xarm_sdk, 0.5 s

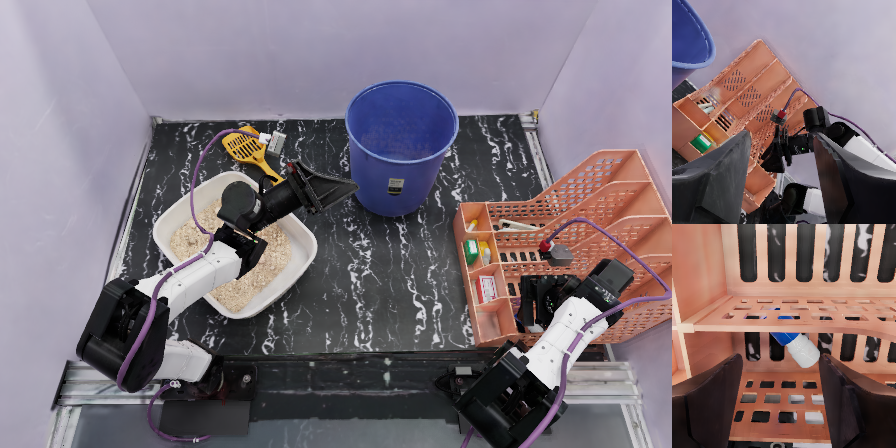R 129 -390 75, 48 3 -88, 3 -100 -2, 57. L 283 8 333, 43 -87 26, -64 -8 77, 45. Camera -182 27 972, 51 1 -86, 0 -100 -1
right.set_servo_cartesian([128.7, -390.1, 75.2, -178.8, -28.6, 1.1])
right.set_gripper_position(565)
left.set_servo_cartesian([282.8, 8.4, 332.6, 71.4, -36.0, 37.3])
left.set_gripper_position(445)

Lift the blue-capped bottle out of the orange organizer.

right.set_servo_cartesian([134.0, -397.2, 38.6, -180.5, -29.5, 1.2])
right.set_gripper_position(512)
left.set_gripper_position(456)
